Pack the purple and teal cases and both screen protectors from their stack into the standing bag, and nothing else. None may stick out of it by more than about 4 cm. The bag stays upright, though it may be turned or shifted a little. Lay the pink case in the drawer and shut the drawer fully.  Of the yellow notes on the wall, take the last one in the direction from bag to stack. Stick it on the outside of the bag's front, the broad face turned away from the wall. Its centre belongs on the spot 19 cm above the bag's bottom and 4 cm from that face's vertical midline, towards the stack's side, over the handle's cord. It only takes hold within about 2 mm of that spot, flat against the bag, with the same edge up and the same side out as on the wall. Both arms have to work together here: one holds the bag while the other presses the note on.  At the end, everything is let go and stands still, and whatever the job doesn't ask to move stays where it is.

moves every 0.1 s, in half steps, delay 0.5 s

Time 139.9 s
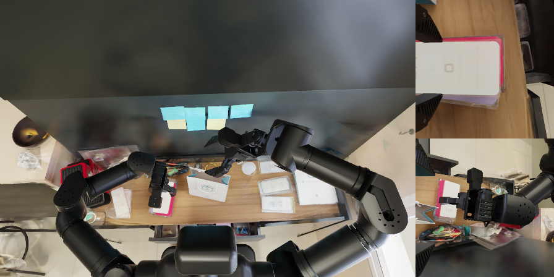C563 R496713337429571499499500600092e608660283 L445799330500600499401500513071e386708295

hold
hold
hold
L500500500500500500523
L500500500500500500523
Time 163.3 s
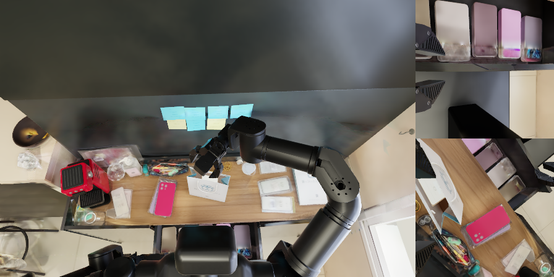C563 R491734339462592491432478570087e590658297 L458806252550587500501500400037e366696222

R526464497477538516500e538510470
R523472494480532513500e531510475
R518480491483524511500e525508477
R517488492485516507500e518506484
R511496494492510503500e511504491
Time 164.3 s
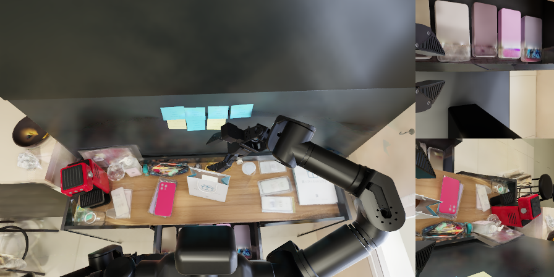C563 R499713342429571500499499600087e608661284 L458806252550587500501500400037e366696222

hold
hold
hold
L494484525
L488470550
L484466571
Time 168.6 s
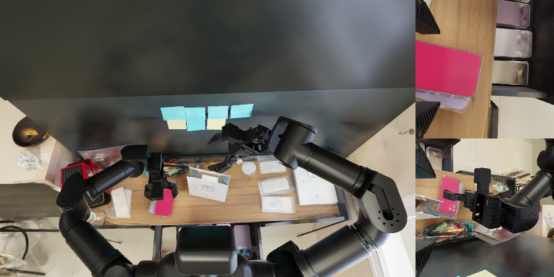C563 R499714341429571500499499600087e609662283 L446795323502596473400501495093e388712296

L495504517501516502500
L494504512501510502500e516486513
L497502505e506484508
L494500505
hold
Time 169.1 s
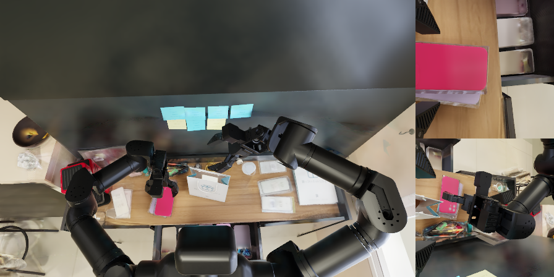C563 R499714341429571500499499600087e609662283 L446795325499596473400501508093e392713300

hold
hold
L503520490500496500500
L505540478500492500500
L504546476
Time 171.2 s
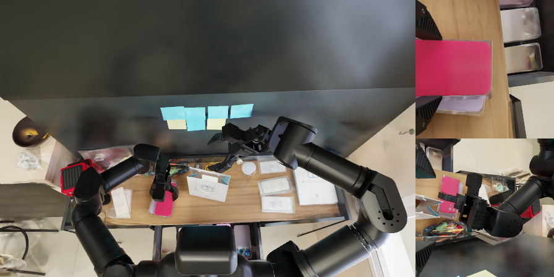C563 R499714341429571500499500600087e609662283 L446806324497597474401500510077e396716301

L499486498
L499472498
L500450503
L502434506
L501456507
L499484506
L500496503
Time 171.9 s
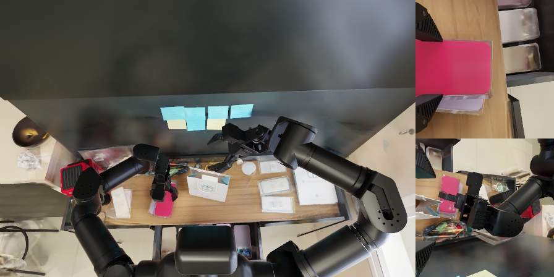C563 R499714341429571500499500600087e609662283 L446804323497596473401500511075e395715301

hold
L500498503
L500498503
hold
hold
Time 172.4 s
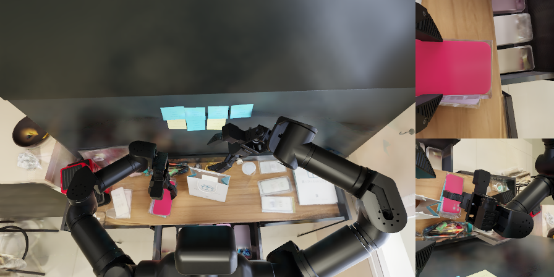C563 R499714341429571500499500600087e609662283 L446796324497596474401500510075e391711299

hold
L506498485500482500490
L511498466500466500490
L515498455500462500490
L517500454499464498490
L517500454499464498490
L516500452499462498490
L517500451499464498490
L516500449499464498490
L516500449499464498490
L516502449499464498490
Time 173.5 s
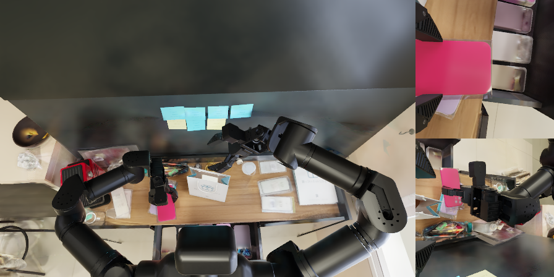C563 R499714341429571500499500600087e609662283 L449796315506597475403499476075e383711290

L517502451499464498490
L516502449497462500490
L516500449498462501490
L516500449500464500490
L516500449499464498490
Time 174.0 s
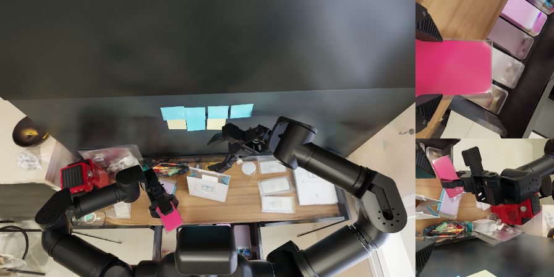C563 R499714341429571500499500600087e609662283 L452796306514597479416500446075e375711280

L515500448497464500490
L516500449499464498490
L516500452499464498490
L513500452499464498490
L514500453500464500490
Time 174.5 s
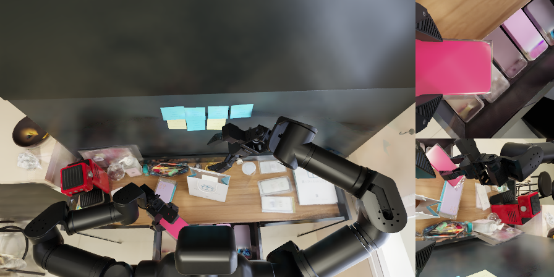C563 R499714341429571500499500600087e609662283 L456796295520597485440501420075e370711270

L515506455500464500490
L518512458500464500490
L514536469500472500490
L511558479502478499490
L504554476497484500490
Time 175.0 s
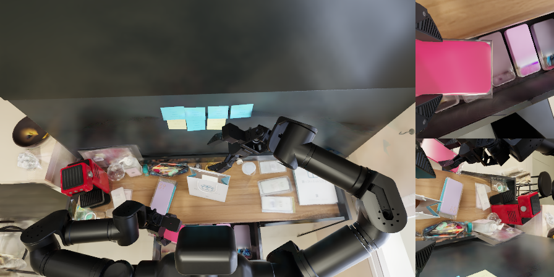C563 R499714341429571500499500600087e609662283 L459797282525597493477500403075e369713266

L502556480496494501490e507516505
L503568490e507516509
L499572493
L499572488
L499574488
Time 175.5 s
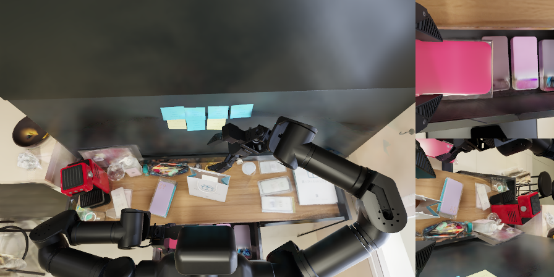C563 R499714341429571500499500600087e609662283 L462805276526597501499501400075e371720267

L497572487
L499572488
L500574490
L498570491
L498556491
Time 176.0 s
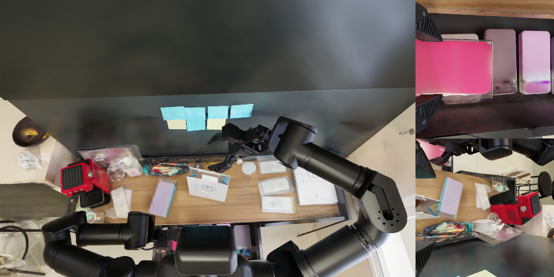C563 R499714341429571500499500600087e609662283 L463823276526597501501501400075e373726269

L498544494
L501524494
L499508496
L502502496500500500516
L502502496500500500516
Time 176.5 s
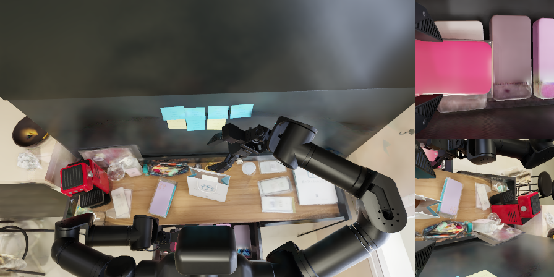C563 R499714341429571500499500600087e609662283 L463838275526597500501500400075e376731270

L502500496499500498512
L500500497499500498505
hold
hold
hold
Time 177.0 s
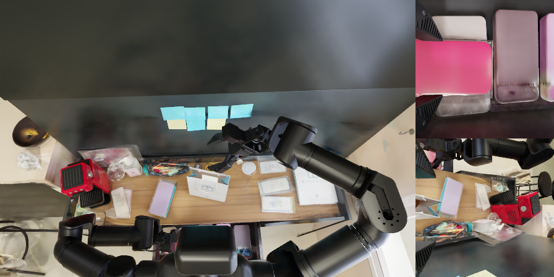C563 R499714341429571500499500600087e609662283 L463843275526597500501500400084e377733270

hold
L500454500
L500406500
L506382508
L508382507
L505382506
L504382512
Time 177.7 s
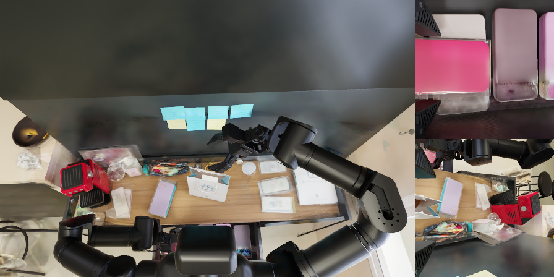C563 R499714341429571500499500600087e609662283 L462840273525597499501499400089e376731270

L500392526507510499500
L495400539511520501500
L497442528508512501500e498462517
L501482517506504501500e499480508
L498498504
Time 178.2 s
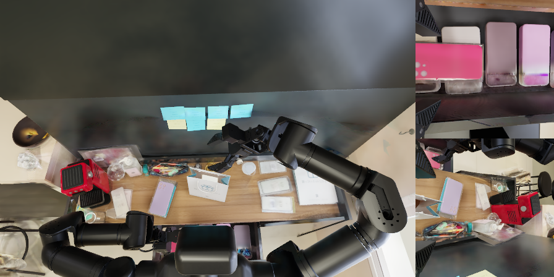C563 R499714341429571500499500600087e609662283 L462810272526597497501497400089e372721268

hold
hold
hold
hold
L494492518503516500500
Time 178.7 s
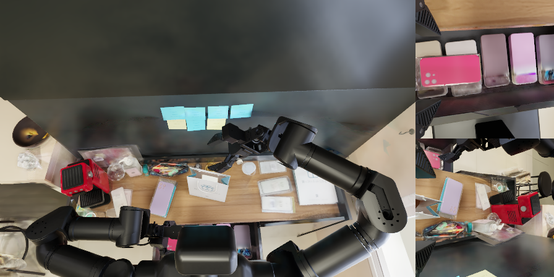C563 R499714341429571500499500600087e609662283 L461798276525597499493501400089e371714270

L487486536504532502500
L484490535504538505500
L483498534504538505500
L483504536502538506500
L481506540502536506500
L482506545505536503500
L482506545505536503500
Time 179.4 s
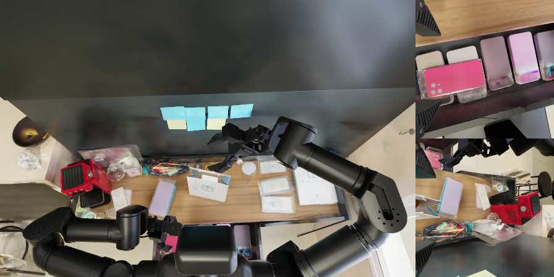C563 R499714341429571500499500600087e609662283 L460796282524597498477504403089e370711269

L482504545505536506505
L483504546507538505505
L483504546505538503505
L483504546504536505500
L483502549507536505500
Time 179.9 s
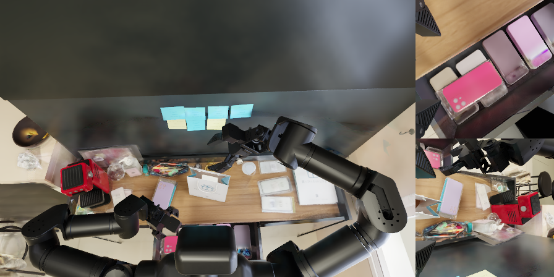C563 R499714341429571500499500600087e609662283 L456797293518598494442506419089e370707270

L483502549507538505500
L483502549505538503500
L484502551505536503500
L483502549507536505500
L484500548507538505500
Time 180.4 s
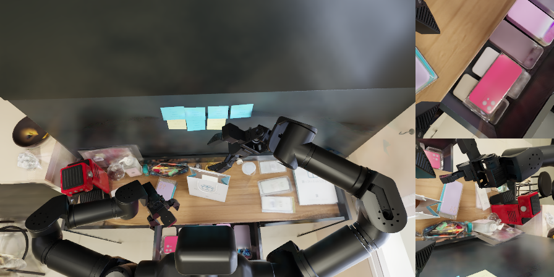C563 R499714341429571500499500600087e609662283 L452797304512599493417506445094e373705277

L484500548505538503500
L486500550505536503500
L486500544505532503505
L490500539505528503505
L491500530504524502500e521486524
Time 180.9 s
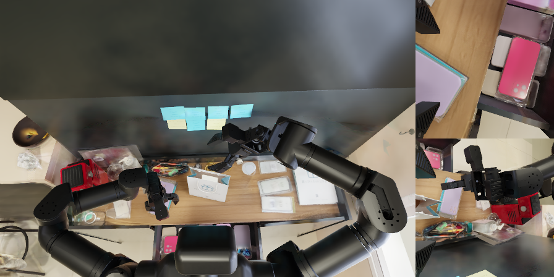C563 R499714341429571500499500600087e609662283 L447798316506600495403504478094e378702285

L496500518501512502500
L493500513501510502500
L494500512501512502500
L495500517501512502500
L497500515501512502500
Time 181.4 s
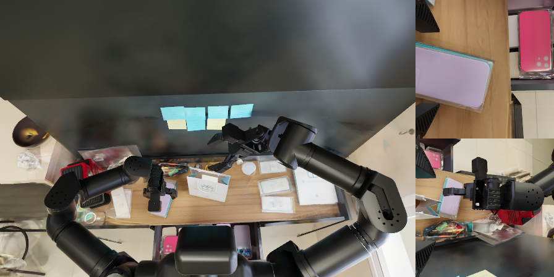C563 R499714341429571500499500600087e609662283 L444799325502600498400503505098e383700292

L497500515501512502500
L497500515503512500500
L499498511503508500500
hold
hold
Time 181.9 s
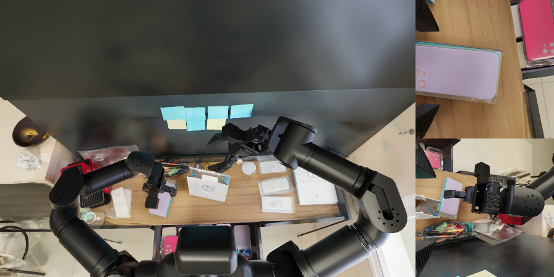C563 R499714341429571500499500600087e609662283 L443799329501600499401501515098e386699295

hold
hold
L503524498
L503542498500502500500
L503546490
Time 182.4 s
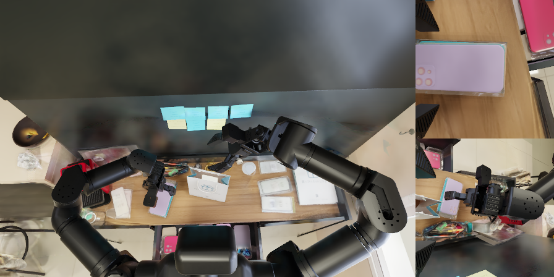C563 R499714341429571500499500600087e609662283 L442799331500600500402500522098e388699297

L502538493
L501532494
L499526496
L499522496498502501500
L499518496
L499516496
L499518496
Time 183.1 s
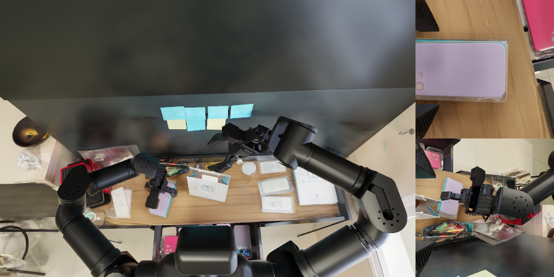C563 R499714341429571500499500600087e609662283 L443808331500600501403500523098e389702298

L500518497
L500516497
L499508496
L499504496
L500504497
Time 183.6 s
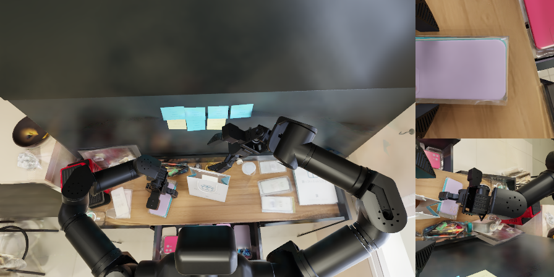C563 R499714341429571500499500600087e609662283 L443811331500600500403500524098e390704299

L500502497
L498502497
L499502498
hold
L499504498
L500504500
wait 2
L500502500500500500490
L500502500500500500490
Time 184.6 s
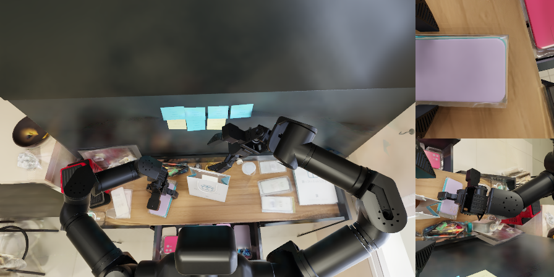C563 R499714341429571500499500600087e609662283 L443814331499600500403500524098e391705299

L500500500500500500481
L501500502500500500481
L501500502500500500481
L498500501500500500485
L498500501500500500486
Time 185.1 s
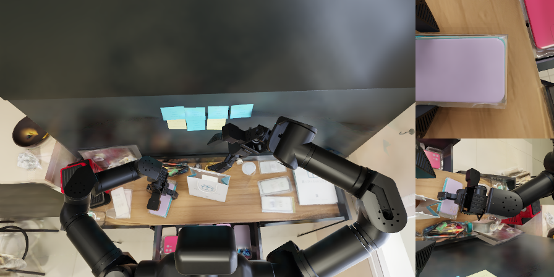C563 R499714341429571500499500600087e609662283 L443814330500600500403500524095e391705300

L500500500500500500490
L500500500500500500490
L500484500500500500490
L500470500
L501450502
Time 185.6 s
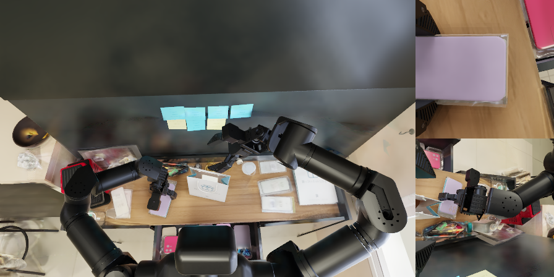C563 R499714341429571500499500600087e609662283 L443814330500600500403500524081e391705300

L501436502
L502456503
L502484503
hold
hold
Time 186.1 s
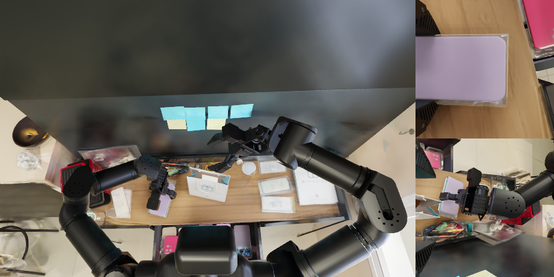C563 R499714341429571500499500600087e609662283 L443809330499600499403499524081e390703299

L504480499493484495490
L506462501490468490490
L501454512491462492490
L505454509491464492490
L505454509490464490490
L505454509490462490490
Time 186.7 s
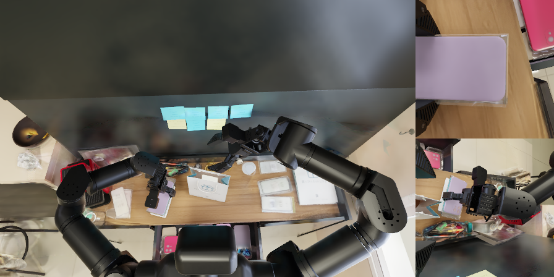C563 R499714341429571500499500600087e609662283 L443803330500600498402501522081e389700298

L505456509491462492490
L505456506490464490490
L507454505490464490490
L506454508490464490490
L509454505490464490490
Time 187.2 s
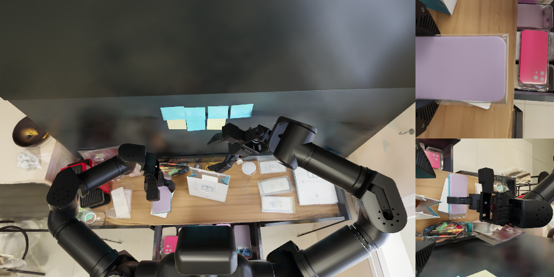C563 R499714341429571500499500600087e609662283 L445791330512599488402511485081e384697293

L507454505490464490490
L508454504490464490490
L507454505488464491490
L508452504488464491490
L507452505491464492490
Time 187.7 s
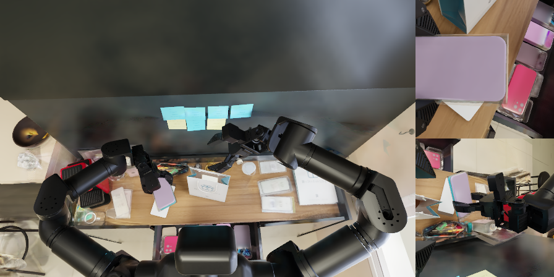C563 R499714341429571500499500600087e609662283 L447780331526595484414515451081e379696286

L507454502490464490490
L508454504490464490490
L509452505490466490490
L511450504490466490490
L512450506490464490490
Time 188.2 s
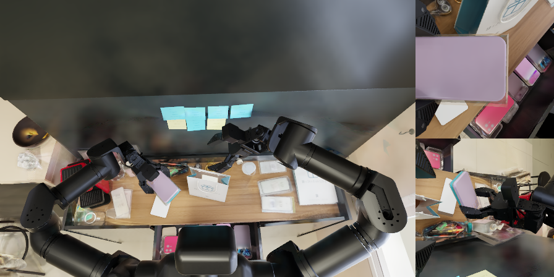C563 R499714341429571500499500600087e609662283 L449768332539591485437514424081e374695279

L516450508491464492490
L525446509491464492490
L531442511490464490490
L549438517491468492490
L567436524492472493490
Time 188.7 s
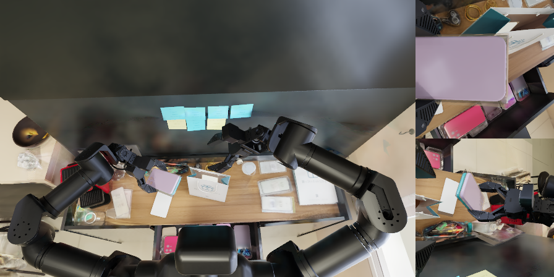C563 R499714341429571500499500600087e609662283 L451756332551585490467508406081e370694272

L571450523498486497490
L563466522
L560472521
L558474518
L551476516
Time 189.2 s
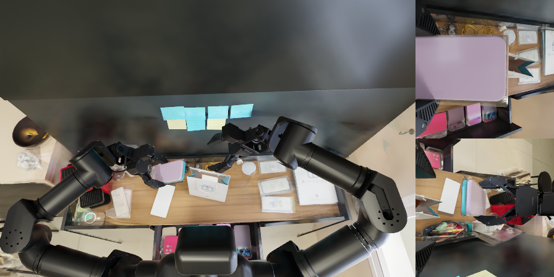C563 R499714341429571500499500600087e609662283 L462742336560580499499499400081e371690272

L541480513
L534484511
L518492506
L525482503
L542468502
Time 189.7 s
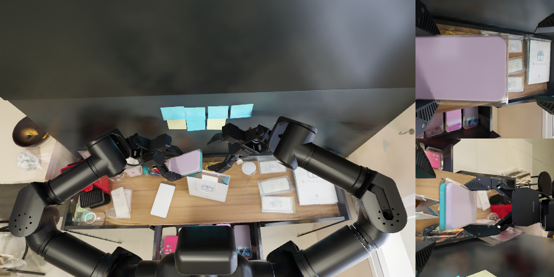C563 R499714341429571500499500600087e609662283 L478735340560580500500500400081e379682283

L532474502
L508488504
L498498504
hold
hold
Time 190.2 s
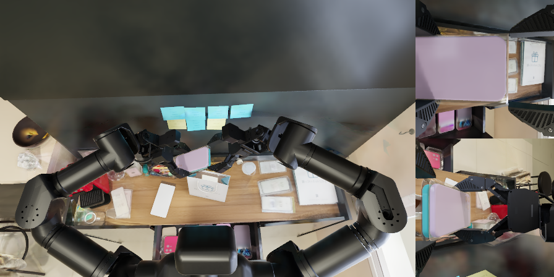C563 R499714341429571500499500600087e609662283 L486730341560580500501499400081e384678287

R500500500500500500491
R500500500500500500491
R500500500500500500482
R500500500498498501484
R499500498497498500486
R499500498499500498491
R500500497500500500491
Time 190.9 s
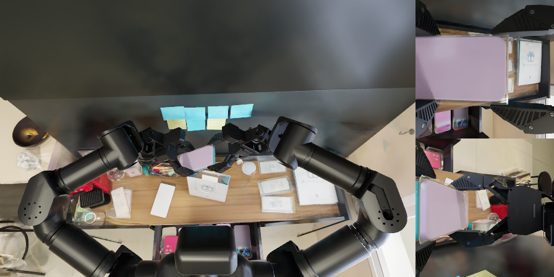C563 R499714341429571500499499600084e609662283 L488729342560580500500500400081e386677289

R499500498500500500491
hold
hold
hold
L500500500500500500517
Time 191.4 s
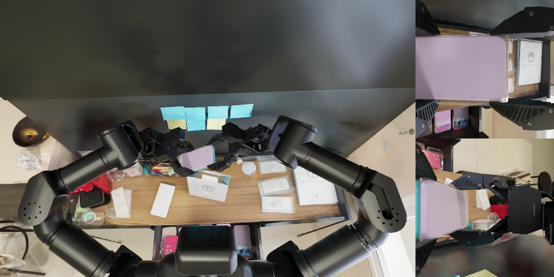C563 R499714342429571500499500600081e608661284 L487729342560580500501499400081e386677289

L500500500500500500517
L500500500500500500514
L500502497500500500506
hold
hold
hold
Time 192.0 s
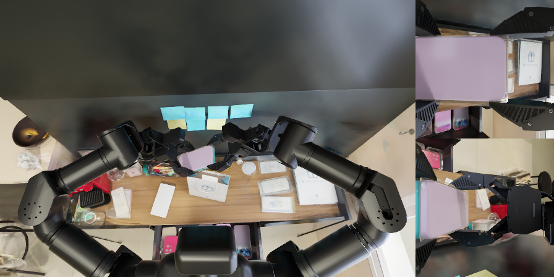C563 R499714341429571499499500600081e608661284 L488729342560580500501500400090e386677289

hold
L472490499
L443480499
L431474503
L439504500
L444534500
L446550496
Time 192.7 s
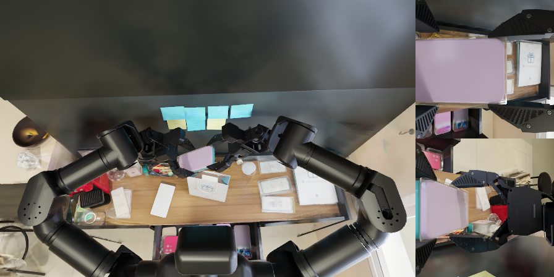C563 R499714341429571499499500600081e608661284 L486728341560580500500500400097e384677287

L465536497
L466536496
L456546496498504501500
L448556495498504501500
L466538496
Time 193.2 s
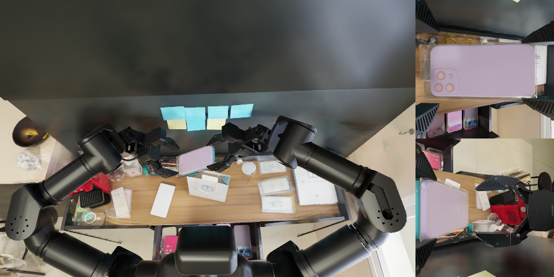C563 R499714341429571499499500600081e608661284 L471729342560580502501501400097e377681280

L469542493501508504500
L465554492503518508500
L460566488502518509500
L464568487503524513500
L472570484504532515500
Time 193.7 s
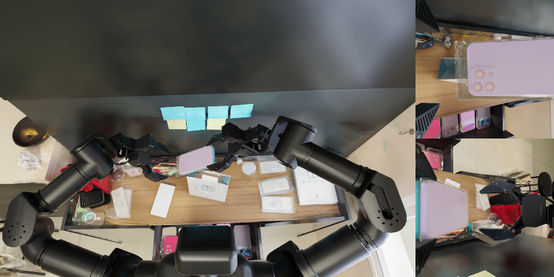C563 R499714341429571499499500600081e608661284 L460739342560580500499501400097e373688275

L487544490502520509500
L490542490502520509500
L486550488507530515500
L484562482505534516500
L486562483505534516500
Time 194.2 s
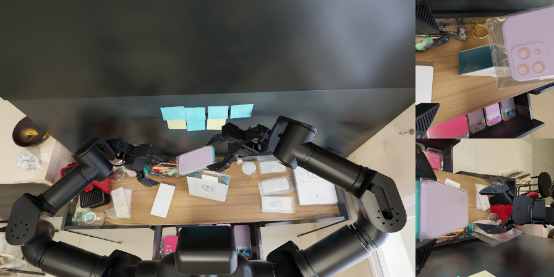C563 R499714341429571499499500600081e608661284 L451755339550586492476505403097e372692274

L486562483505534516500
L486560483505536516500
L486558486507536515500
L489554486506536513500
L490550487506536511500
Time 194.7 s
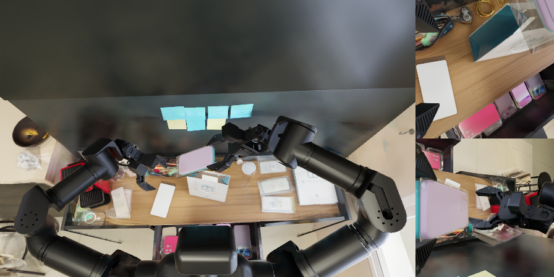C563 R499714341429571499499500600081e608661284 L447768336536592486452506413097e374693280

L493546491507536509500
L494544492509536508500
L497540492508538507500
L497536492507538505500
L498536497508536504500
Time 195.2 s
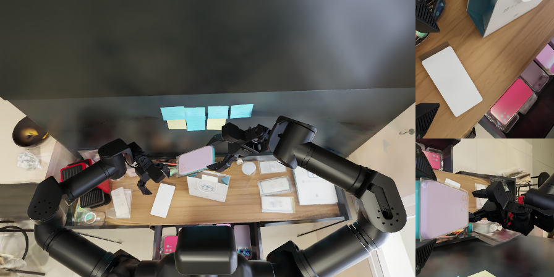C563 R499714341429571499499500600081e608661284 L444781332518597484424503435097e379694286

L498534497508536504500
L499530496508538504500
L500530497507538502495
L502530499507538502495
L502518499504522502500
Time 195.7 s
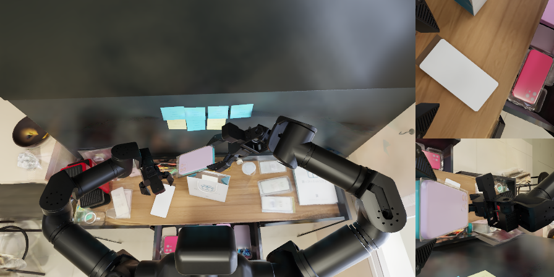C563 R499714341429571499499500600081e608661284 L442791331508599488407503465097e383696292

L502514496503518500500
L500518500506524501500
L502518499504524502500
L503510498503512500500
L502510499503512500500e501510502
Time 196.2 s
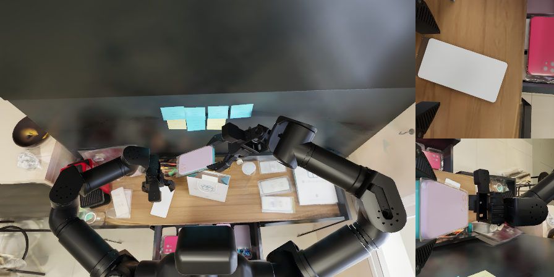C563 R499714341429571499499500600081e608661284 L442798331502600494400502495093e387697296

L502512499503518500500
L505516496503520500500
L503514500503518500500
L503508498502510499500
hold
